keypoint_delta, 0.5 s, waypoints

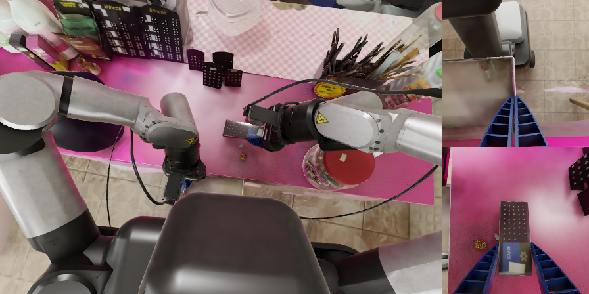R 94 661 187, -51 85 13, 22 -2 98, 47. L -110 741 39, -7 88 -47, -99 0 15, 3. Camera 718, 0 98 21, 100 0 0

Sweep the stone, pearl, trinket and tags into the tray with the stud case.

R520501522503500516504501494 L500500500504500499496500500
